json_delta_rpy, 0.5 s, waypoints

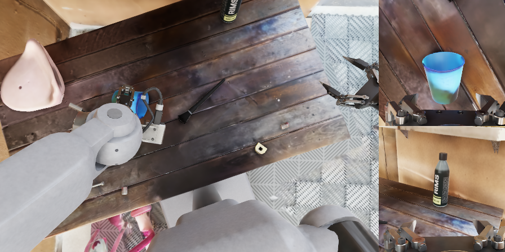R 309 -440 168, 85 41 -32, 45 -89 7, 88. L 407 117 132, 35 9 -93, -81 53 -26, 88. Camera 239 -29 800, 9 -1 -100, -33 -94 -2

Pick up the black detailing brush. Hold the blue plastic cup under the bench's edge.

{"right": {"position": {"x": 58.7, "y": 38.6, "z": -1.6}, "rotation": {"roll": -15.3, "pitch": 6.0, "yaw": 28.2}}, "left": {"position": {"x": 0.2, "y": 0.1, "z": 0.1}}}
